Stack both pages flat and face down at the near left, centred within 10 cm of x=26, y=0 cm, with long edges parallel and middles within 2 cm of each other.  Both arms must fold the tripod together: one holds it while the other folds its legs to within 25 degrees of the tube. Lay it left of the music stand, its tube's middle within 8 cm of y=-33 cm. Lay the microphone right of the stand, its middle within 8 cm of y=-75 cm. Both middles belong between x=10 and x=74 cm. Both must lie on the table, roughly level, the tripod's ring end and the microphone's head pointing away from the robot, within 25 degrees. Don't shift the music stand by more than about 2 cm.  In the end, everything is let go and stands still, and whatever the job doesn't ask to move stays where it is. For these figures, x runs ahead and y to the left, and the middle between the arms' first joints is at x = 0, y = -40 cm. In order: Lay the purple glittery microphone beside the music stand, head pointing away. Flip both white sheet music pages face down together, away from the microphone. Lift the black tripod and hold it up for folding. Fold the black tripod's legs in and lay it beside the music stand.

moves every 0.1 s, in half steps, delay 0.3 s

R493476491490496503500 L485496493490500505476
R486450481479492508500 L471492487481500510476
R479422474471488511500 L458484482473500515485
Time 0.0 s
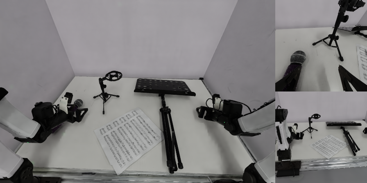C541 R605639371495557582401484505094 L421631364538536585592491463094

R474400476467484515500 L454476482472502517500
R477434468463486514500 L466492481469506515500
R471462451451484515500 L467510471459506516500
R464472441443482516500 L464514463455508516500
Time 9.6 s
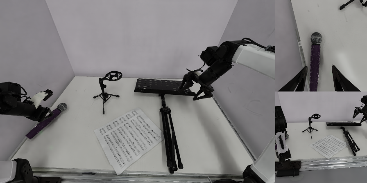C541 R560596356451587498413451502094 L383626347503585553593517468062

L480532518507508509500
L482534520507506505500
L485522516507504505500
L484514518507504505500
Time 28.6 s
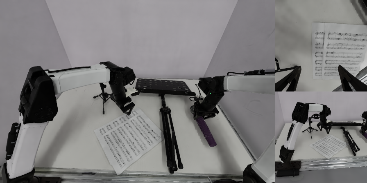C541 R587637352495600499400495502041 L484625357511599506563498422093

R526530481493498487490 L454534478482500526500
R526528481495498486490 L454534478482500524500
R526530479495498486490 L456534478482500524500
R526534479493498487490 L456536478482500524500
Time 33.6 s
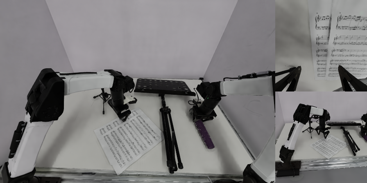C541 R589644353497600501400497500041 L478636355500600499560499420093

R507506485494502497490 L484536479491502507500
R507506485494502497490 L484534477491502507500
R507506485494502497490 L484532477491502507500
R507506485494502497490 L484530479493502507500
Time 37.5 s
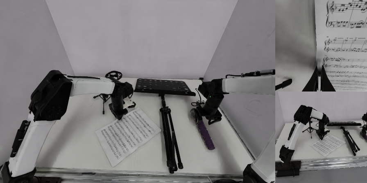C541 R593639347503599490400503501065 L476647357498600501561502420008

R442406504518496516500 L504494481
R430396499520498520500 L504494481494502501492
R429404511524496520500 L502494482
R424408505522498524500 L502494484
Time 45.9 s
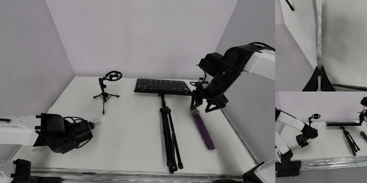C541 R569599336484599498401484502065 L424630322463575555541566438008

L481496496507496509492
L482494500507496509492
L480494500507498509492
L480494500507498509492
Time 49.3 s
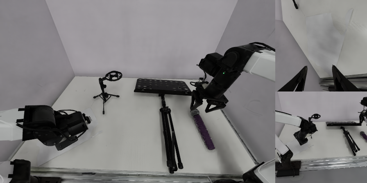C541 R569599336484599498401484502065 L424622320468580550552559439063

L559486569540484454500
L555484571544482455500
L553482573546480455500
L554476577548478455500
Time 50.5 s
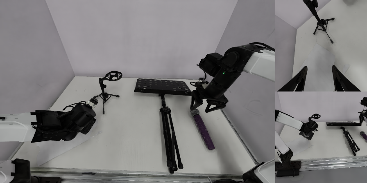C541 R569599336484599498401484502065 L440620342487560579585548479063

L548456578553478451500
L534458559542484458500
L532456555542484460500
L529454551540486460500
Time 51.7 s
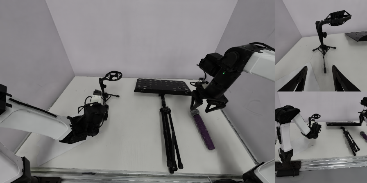C541 R569599336484599498401484502065 L451618360484527595598518511063

L521460532522496478500
L517462526518498482500
L512468521515498484500
L512470519513500487500
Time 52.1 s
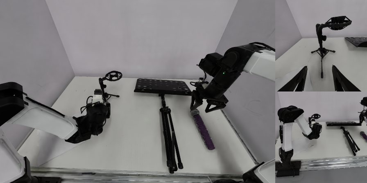C541 R569599336484599498401484502065 L453617363482521596598511516063

L512474519511500489500
L514476519509502489500
L514478519509502491500
L514476517509502491500
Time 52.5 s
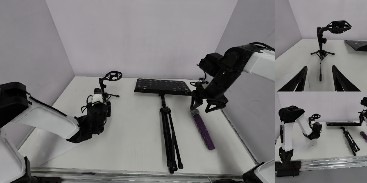C541 R569599336484599498401484502065 L453616364482518597598507517063

L514476517509502491500
L512476517507502491500
L512478517507502491500
L514478517507502491500
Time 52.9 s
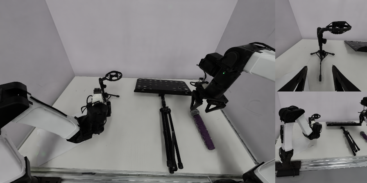C541 R569599336484599498401484502065 L453616364482518597598506518063

L514478517507502491500
L514478517507502491500
L512478517507502491500
L512478517507502491500
L512482515507502493500
L511484511505502493500
L511486511505504493500
L511486511505502493500
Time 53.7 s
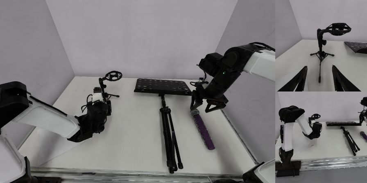C541 R569599336484599498401484502065 L453615365481517597598505518063

L511486511505504493500
L511486511505502493500
L511486511506504495500
L511486511505502493500
L511486509506502495500
L509488509506502495500
L509488509506502495500
L508488517506502495500
L506490523504504496500
L507490529504504496500
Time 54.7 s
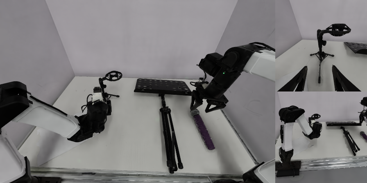C541 R569599336484599498401484502065 L453614365481517597598504518063

L509490531505504493500
L515490531505506493500
L515492529504508496500
L517490526504508496500
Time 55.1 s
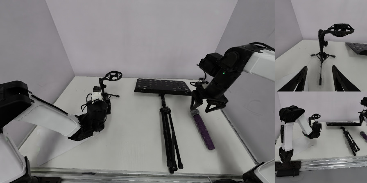C541 R569599336484599498401484502065 L452615367479517596598505520063

L516486521505508493500
L520488516505508493500
L517488512506510495500
L517488512504508496500
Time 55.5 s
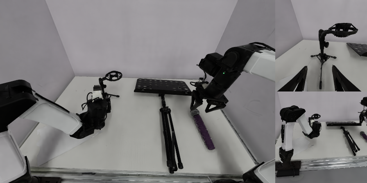C541 R569599336484599498401484502065 L451615369479517596598505521063

L517488512504508496500
L515490513504508496500
L515490513504508496500
L515490513504508496500
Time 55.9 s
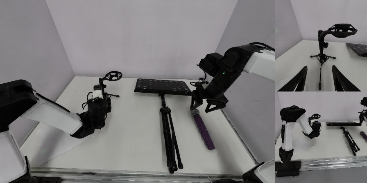C541 R569599336484599498401484502065 L452615370479517596598504520063

L515490511504508496500
L517490510504508496500
L515490511504506496500
L513490509504506496500
L513490509504504496500
L511492509504504496500
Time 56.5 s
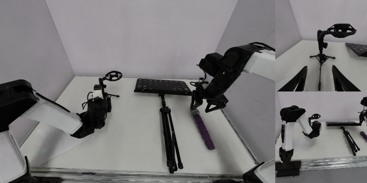C541 R569599336484599498401484502065 L452615370480517597598504519063

L511492509504504496500
L511492507504504496500
L511492507504504496500
L511490507504504496500
L511490507504504496500
L511490507504504496500
L511490507504504496500
L511490507504504496500
L509492507504504496500
L507496505
L502498504
L497494530508496501500
L492488559514492503500
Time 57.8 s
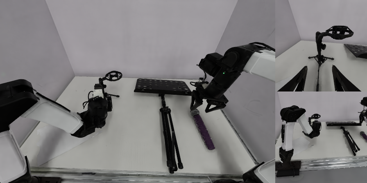C541 R569599336484599498401484502065 L453614371482516597598502518063

L491488555514492503500
L489486553515494505500
L494480545514496503500
L497478551514496501500
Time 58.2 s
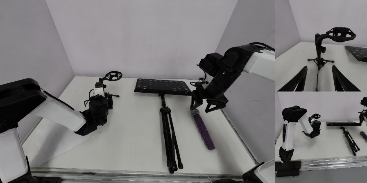C541 R569599336484599498401484502065 L453614374481513597598502519063

L494484545512496501500
L493490535508500503500
L497492526506502501500
L498494524
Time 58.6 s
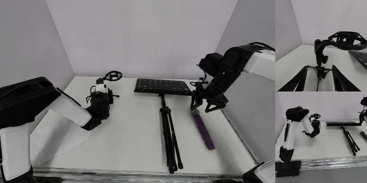C541 R569599336484599498401484502065 L451613384475506597597502525063

L500494522
L500496520502502502500
L500500518
L498502518502502502500
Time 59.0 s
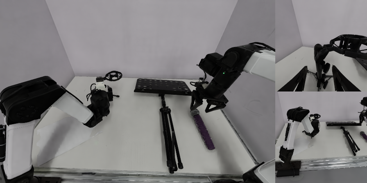C541 R569599336484599498401484502065 L450612389474503596597502526063

L499502514
L501500510
L505500506
L504498502
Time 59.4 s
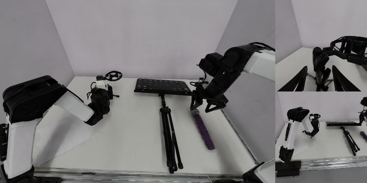C541 R569599336484599498401484502065 L449611391473503596596502526063

L504500502
hold
hold
hold
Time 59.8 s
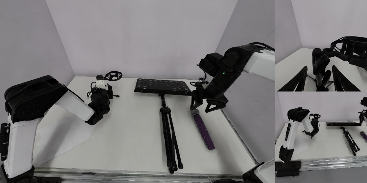C541 R569599336484599498401484502065 L449611392474502596596502526063

hold
R500500500500500500460 L502500502500502500460
R500500500500500500460 L502500500500502500460
R500500500500500500460 L500500500500502500460
R500500500500500500474 L498502500500500500464
R500500500500500500480 L498502498500500500464
L498502498500500500464
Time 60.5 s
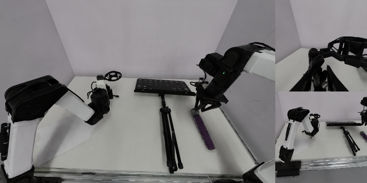C541 R569599336484599498401484502023 L450611392475502597597502525037

hold
hold
hold
hold
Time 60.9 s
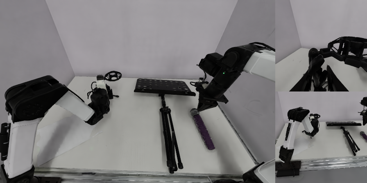C541 R569599336484599498401484502000 L450611392475502597597501525036

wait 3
L501472492
L503442486498500500490
L504428481
L515416466483508492490
L524412453474512482490
R487498493504488502500 L537432444463518475490
R475498488506476503500 L542452442459522472490
R460498480513462505500 L545478447453522470490
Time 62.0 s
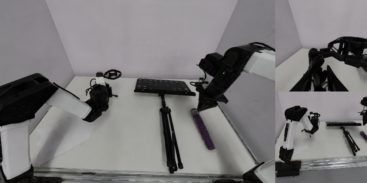C541 R569599336484599498401484502000 L450606391476507597597505524036

R452496479515454507500 L541494446449520473490
R450496479519450508500 L540492442449520471490
R448494483519448508500 L540480438451520469490
R448496483519448510500 L540472438452520467490
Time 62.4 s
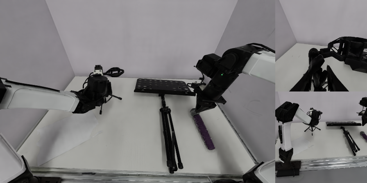C541 R565599333484599498402484490000 L455600384488528595599498513036

R446494483521448510500 L540468438454518466490
R444498483521448510500 L542470436454518466490
R442496482521448510500 L540474434455518468490
R438500482521448510500 L539476432454518466490
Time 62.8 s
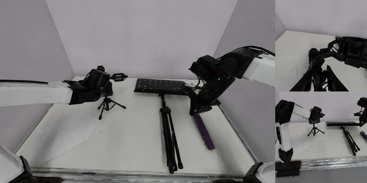C541 R558599329481598501407483467000 L460603377500551586600491505036

R438502482521448510500 L540476434456518466490
R436508482521448510500 L542476434456520466490
R434508482521448512500 L542476436456518466490
R430512483521448512500 L540480438456518466490
